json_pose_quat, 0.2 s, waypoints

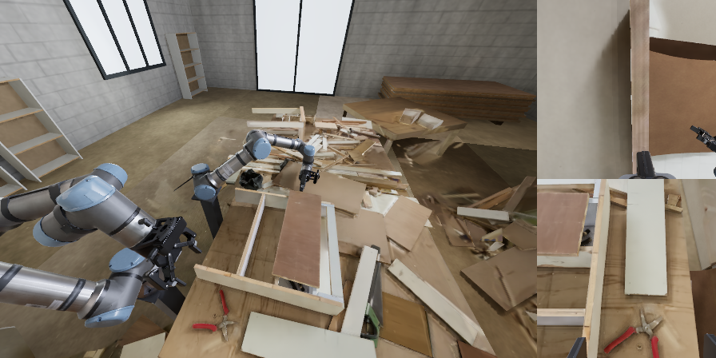R 371 -364 415, 48 2 -88, 2 -100 -1, 87. L 663 321 132, -10 -99 -1, 2 -1 100, 0. Camera 623 -551 929, -15 75 -64, 98 19 0
{"right": {"position": [0.371, -0.364, 0.415], "rotation": [0.007, -0.969, -0.006, -0.247], "gripper": 0.087}, "left": {"position": [0.663, 0.321, 0.132], "rotation": [0.701, 0.711, -0.028, -0.046], "gripper": 0.000}}

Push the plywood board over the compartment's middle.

{"left": {"position": [0.663, 0.308, 0.132], "rotation": [0.699, 0.713, -0.028, -0.048]}}
